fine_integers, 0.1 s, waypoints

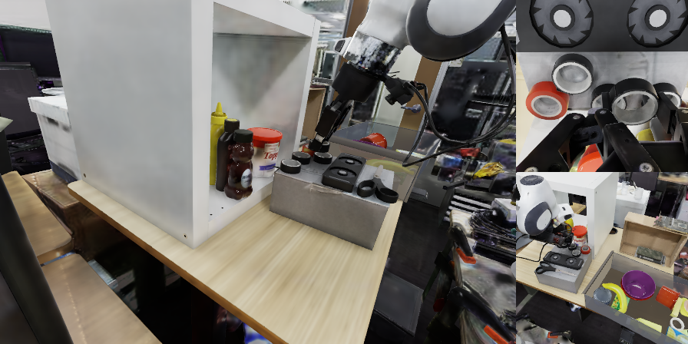R 471 59 161, 31 2 -95, -6 100 0, 46. Camera 310 588 313, 46 -79 -40, -84 -54 10
47053,5910,16100,-841,28292,133,4619

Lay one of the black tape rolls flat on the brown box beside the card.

46997,2305,18100,-1081,28457,210,632
